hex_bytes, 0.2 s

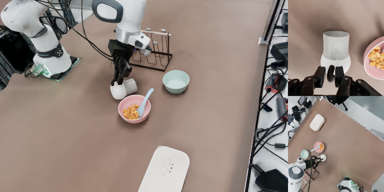R -190 645 677, -35 92 -15, 46 3 -89, 20. Camera 741, -9 75 66, 99 12 0

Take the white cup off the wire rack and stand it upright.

8027FD804805637805B13
